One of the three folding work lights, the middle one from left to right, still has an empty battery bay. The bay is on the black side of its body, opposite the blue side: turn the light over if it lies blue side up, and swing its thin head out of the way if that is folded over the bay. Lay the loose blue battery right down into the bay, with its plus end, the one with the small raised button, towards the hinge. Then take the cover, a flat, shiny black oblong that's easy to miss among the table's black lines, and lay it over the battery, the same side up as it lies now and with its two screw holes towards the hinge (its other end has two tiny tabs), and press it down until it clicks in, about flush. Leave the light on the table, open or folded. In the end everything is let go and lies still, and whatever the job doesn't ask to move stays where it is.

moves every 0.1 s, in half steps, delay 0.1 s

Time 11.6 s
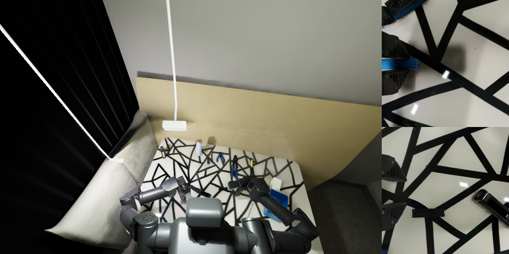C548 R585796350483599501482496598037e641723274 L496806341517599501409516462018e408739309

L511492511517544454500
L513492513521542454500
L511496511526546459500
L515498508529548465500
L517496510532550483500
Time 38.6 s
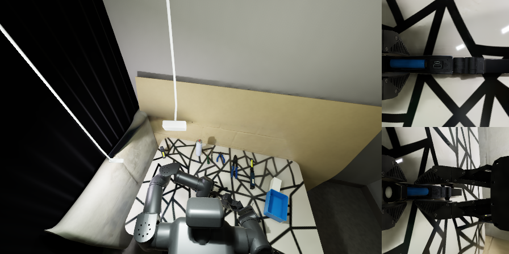C548 R538812347423550539545500589036e607754239 L531807350505600497545500589028e462712343

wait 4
L498494500
L498488500
R502500500490500505490 L498484502
R502498502481500510490 L498486504
R505496506471500513490 L498492502
R505494508467500515490 L498496502
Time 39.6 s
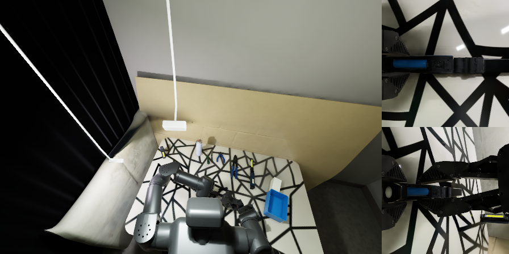C548 R538811347419549533545514588036e607755241 L532804350505600497545500589028e462711343

R505494508473500513490
R505494508481500510490
R505496506490500505490
R505496506
R502498502510500495490
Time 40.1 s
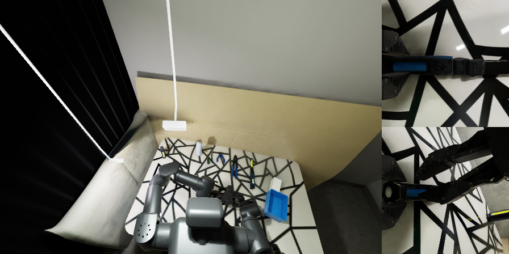C548 R538811347416547525543531585036e607756246 L531804351505600497545500589028e462711344

R502500500519500490490 L498500500
R497500494527500487490 L500504500
R495502492531500485490 L500506500
R495504490525498487490 L500510500
R495504490519498492490 L500514498
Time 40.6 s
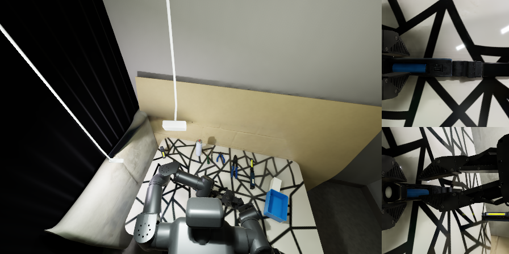C548 R538811348422550536545506589035e607754241 L531804351505600497545500589028e462711343

R495502492512500495490 L500514498
R497502494 L500512498
R497502494 L502508500
R498502496 L502504500
R498500496
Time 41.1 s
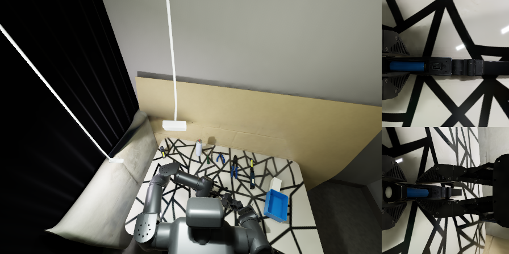C548 R538812347423550539545500589035e607754239 L531806351505600497545500589028e462712343

R500500496
hold
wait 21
L500502500500500500478
L500502502500500500478
L500504502500500500483
